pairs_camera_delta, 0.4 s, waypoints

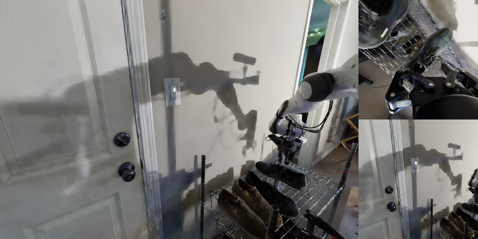R 729 291 977, 0 96 27, 21 -26 94, 87. Camera 476, -4 -96 -27

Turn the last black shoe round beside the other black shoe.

position x=+6 y=-2 z=+8 rotation rx=+0.5 ry=+39.5 rz=+9.1 grip=+1
